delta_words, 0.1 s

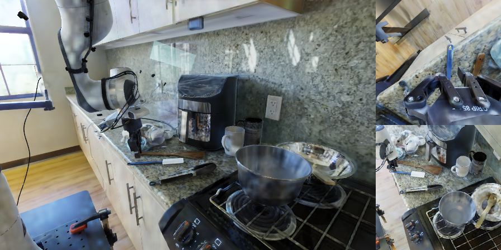R -213 367 700, 8 100 1, -7 0 100, 36. Camera 420, 0 33 95, 100 1 0

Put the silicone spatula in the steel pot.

R down 2 open 1
